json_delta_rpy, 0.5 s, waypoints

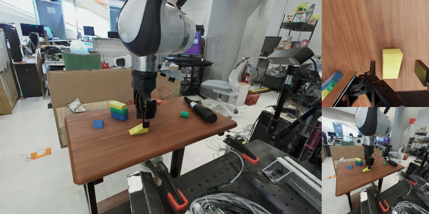R 530 107 40, -1 0 -100, -99 10 1, 58. Camera 112 300 294, 78 -48 -40, -50 -86 7

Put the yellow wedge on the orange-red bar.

{"arm": {"position": {"x": 1.9, "y": -0.3, "z": -20.6}, "rotation": {"roll": -0.2, "pitch": -0.2, "yaw": 0.0}}}
